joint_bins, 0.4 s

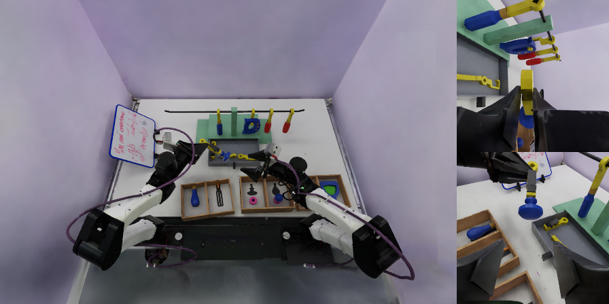R joints 29 57 22 35 -34 0, 236 -60 208, 45 89 -1, 89 -45 -1, 63. L joints -25 63 23 36 5 -72, 314 110 212, 87 -49 -8, -9 -31 95, 14. Camera -165 7 950, 52 1 -86, 0 -100 -1

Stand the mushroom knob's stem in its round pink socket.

128 128 128 128 128 128 184 112 141 120 157 119 103 0
